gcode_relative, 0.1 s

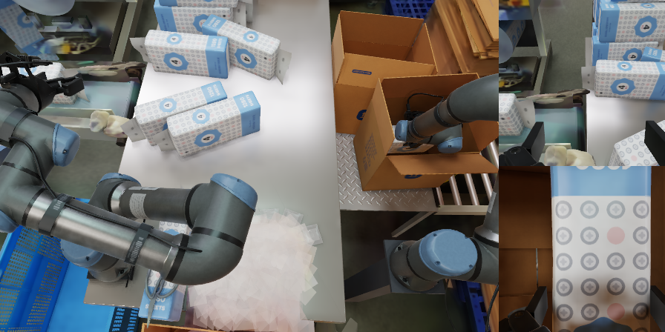R 591 -614 153, 19 21 -96, 98 6 21, 88. L 375 526 748, 85 -1 -52, -2 -100 -1, 88. Camera -201 27 1415, 44 2 -90, 3 -100 -1

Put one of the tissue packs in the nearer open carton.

T1 G91 G1 X0.2 Y-0.2 Z1.2 A0.0 B0.0 C0.0 S87.3
